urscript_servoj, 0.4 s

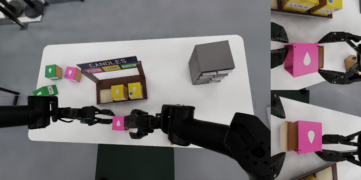R joints -97 -44 141 -109 -58 1 11, 329 -46 33, -2 65 -76, 100 2 -1, 76. L joints 76 150 23 -101 70 -15 -9, 361 45 31, 0 -67 -75, -100 -2 1, 12. Camera 305 -201 861, 24 16 -96, 4 -99 -15
servoj([-1.6994, -0.7602, 2.4655, -1.9094, -1.0113, 0.0259, 0.1997]) # right
rq_move(51) # right
servoj([1.3227, 2.6157, 0.3975, -1.7698, 1.2130, -0.2628, -0.1646]) # left
rq_move(223) # left

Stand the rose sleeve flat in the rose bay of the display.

servoj([-1.8696, -0.9602, 2.5617, -1.9905, -0.9091, 0.0029, 0.3537]) # right
rq_move(50) # right
servoj([1.0938, 2.5442, 0.3510, -2.0267, 1.4274, -0.0843, -0.0812]) # left
rq_move(90) # left
